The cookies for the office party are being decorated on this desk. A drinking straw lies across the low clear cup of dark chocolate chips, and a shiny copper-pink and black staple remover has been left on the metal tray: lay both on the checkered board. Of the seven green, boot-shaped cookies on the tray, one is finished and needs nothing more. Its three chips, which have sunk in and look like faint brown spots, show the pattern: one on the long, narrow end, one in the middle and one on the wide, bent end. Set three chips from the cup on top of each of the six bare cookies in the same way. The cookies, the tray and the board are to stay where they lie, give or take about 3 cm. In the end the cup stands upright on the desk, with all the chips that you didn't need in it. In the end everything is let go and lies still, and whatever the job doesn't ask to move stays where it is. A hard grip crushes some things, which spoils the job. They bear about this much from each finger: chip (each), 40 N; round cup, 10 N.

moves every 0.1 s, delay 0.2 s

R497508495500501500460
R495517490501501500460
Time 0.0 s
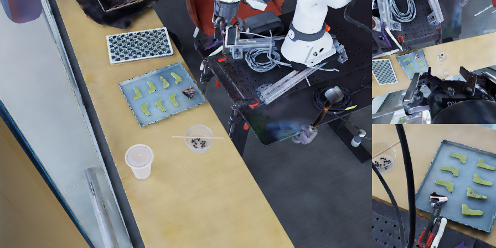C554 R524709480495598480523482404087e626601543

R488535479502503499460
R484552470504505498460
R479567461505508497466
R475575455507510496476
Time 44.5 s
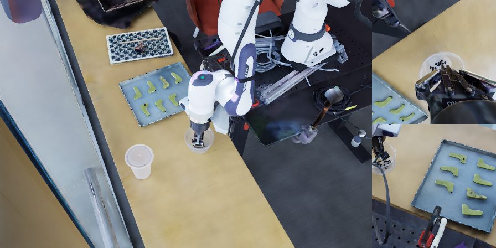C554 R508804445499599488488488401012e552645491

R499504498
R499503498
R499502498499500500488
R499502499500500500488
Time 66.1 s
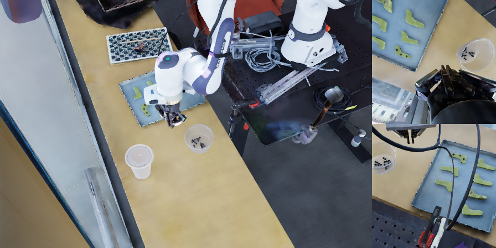C554 R486789455501600498583498444011e549638502

R545493475
R530497487
R520500495
R512501502
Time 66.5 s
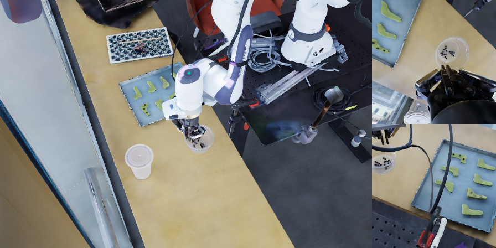C554 R500789443501600499585498448011e553637496

R507502505
R505502505
R504502504
R504501504
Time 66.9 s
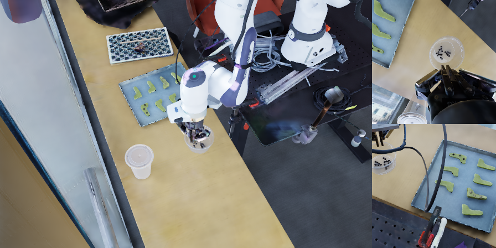C554 R502790442501600499585498448011e554637495

R504500503
R504499503
R504499503
R504499503
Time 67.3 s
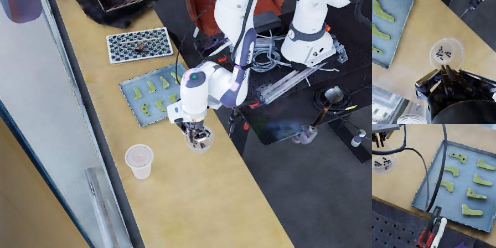C554 R502791443502600499585498448011e554637495

R504498503
R503498502
R502497502
R501497501
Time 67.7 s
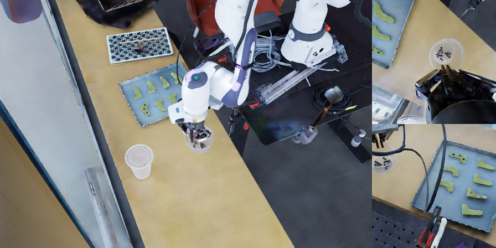C554 R503791443500600500585499447011e554637495

R500496501
R500496501
R500496501
R501497501
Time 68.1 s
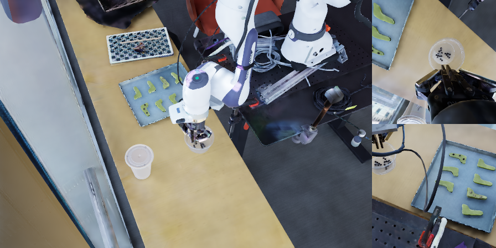C554 R503791443500600500585500447011e554637495

R501498501
hold
hold
hold
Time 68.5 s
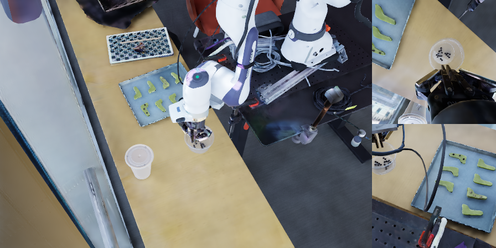C554 R503790443500600500585500447011e555636495

hold
R500506501494504504500
R501512503488509509500
R502520505483514512500
R505526507481516514500
R504530504486512509500
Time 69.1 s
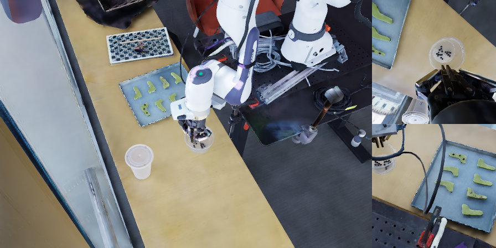C554 R502791443492599491581501442011e554637494

R501532500492508505500
R496526495497504502500
R491519492498503502500
R489513491
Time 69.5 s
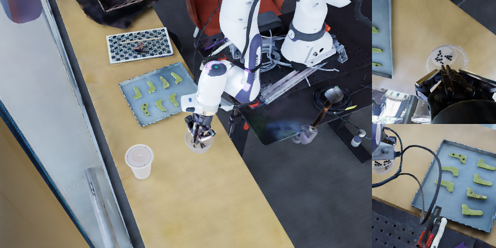C554 R505798446484597481576500435011e553641492

R490510492
R492510494
R492510495
R493511495
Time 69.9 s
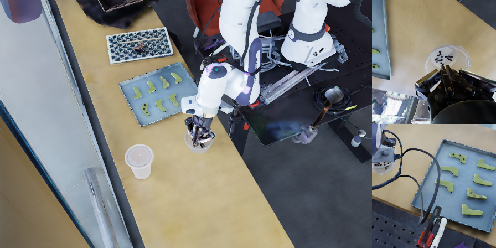C554 R504799445483597481575500434011e552643491

R493512495
R494513496
R495512496
R495510497
